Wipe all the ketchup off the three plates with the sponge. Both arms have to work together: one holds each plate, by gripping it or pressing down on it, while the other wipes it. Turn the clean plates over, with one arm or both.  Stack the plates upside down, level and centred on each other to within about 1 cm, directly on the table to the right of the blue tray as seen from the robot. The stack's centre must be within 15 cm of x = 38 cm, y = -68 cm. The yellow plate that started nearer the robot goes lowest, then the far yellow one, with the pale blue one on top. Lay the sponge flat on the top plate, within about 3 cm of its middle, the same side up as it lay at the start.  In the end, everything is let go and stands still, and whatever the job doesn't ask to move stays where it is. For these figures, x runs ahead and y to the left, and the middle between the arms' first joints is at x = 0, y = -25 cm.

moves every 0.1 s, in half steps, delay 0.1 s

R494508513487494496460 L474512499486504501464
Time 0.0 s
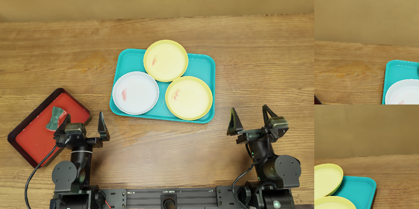C571 R567647303487504599599510512094 L444650296495504600600499505094

R487518528474486489460 L450524497471506501464
R478520543460478483467 L423534496453518504483
R468506551457468480485 L425520497446538504500
R461502558455462478493 L422518502442550506500
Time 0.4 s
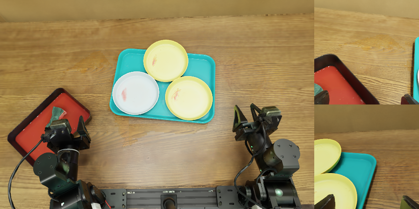C571 R566655308483527595598509515043 L428660295486531594599497516058

R461506560454460475500 L419512508447558511500
R461510560454460475500 L402504513454558520500
R462506564456458476500 L380508513455552526500
R463506569456458476500 L384508512462544530500
